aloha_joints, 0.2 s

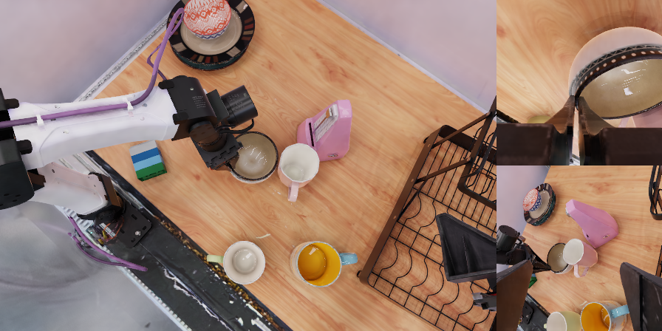R joints 1 68 78 -31 -38 24, 323 -188 358, 73 62 -30, 38 -72 -58, 86. L joints -25 88 61 -56 -1 -95, 244 155 84, 11 -4 -99, 93 -34 11, 3. Camera 132 2 763, 19 17 -97, 65 -76 0
[-0.436, 1.527, 1.062, -0.982, -0.010, -1.656, 0.04, 0.012, 1.186, 1.356, -0.540, -0.670, 0.422, 1.00]

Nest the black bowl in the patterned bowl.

[-0.437, 1.511, 1.131, -1.063, -0.009, -1.666, 0.00, 0.012, 1.186, 1.356, -0.540, -0.670, 0.422, 1.00]
